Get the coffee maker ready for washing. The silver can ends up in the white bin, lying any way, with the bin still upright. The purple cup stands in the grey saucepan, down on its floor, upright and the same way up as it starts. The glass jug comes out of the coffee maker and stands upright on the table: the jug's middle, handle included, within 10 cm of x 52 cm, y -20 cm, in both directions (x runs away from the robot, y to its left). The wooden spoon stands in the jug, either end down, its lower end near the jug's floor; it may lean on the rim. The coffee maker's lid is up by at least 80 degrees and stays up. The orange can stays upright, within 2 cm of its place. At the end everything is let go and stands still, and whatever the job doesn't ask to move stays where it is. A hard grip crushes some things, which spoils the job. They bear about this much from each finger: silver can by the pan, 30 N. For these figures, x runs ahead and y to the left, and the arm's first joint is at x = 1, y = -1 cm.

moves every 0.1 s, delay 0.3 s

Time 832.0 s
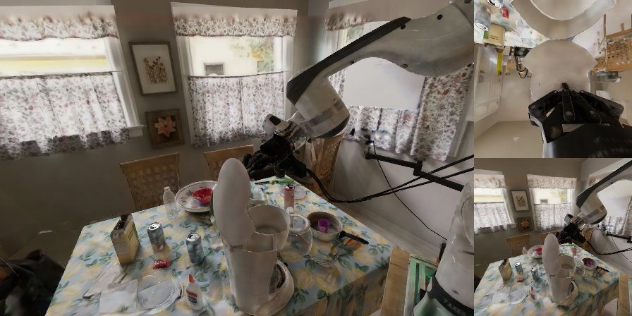C522 R495564365423542452553501415000e625487323

R473506494
R475506494
R479505496
R480505496
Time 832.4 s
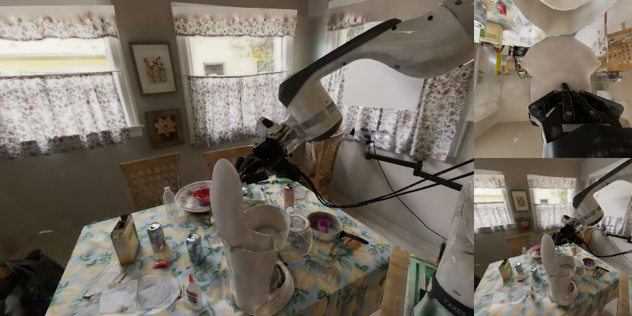C522 R490565363423542452553501415000e623486325

R480505496
R479505496
R479505496
R481505497
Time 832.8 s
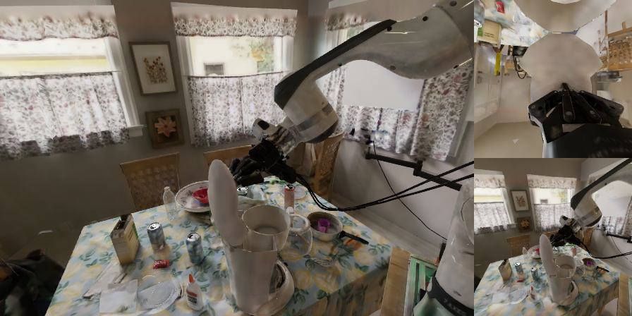C522 R487566361423542452553500415000e621486326

R483504498
R485504499
R486504500
R486503500
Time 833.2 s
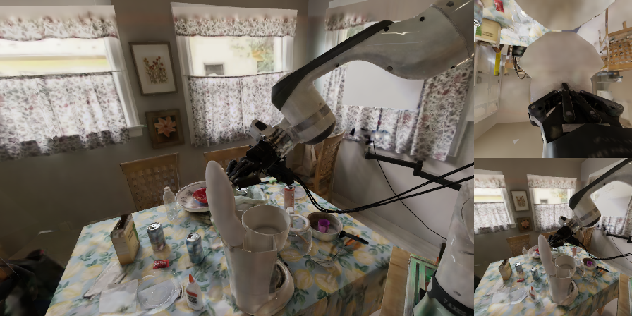C522 R485566360423542452553500415000e620486326

R486503500
R488503499
R491503499
R495502500
